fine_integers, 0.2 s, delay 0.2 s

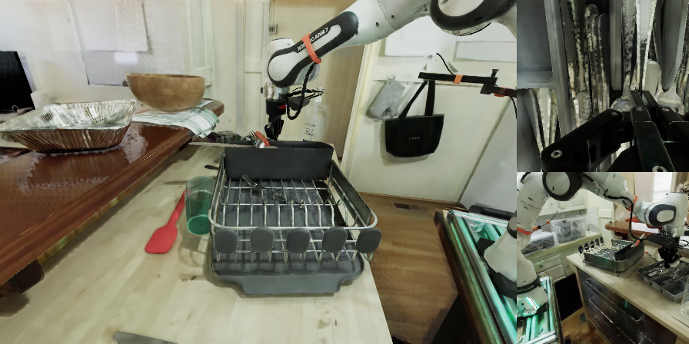R 688 -217 80, -1 1 -100, 2 100 1, 7. Camera 387 614 397, 36 -82 -44, -91 -41 3
68847,-21700,8033,-340,-31333,-85,742

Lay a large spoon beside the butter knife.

68341,-18630,12174,-213,-31351,27,8
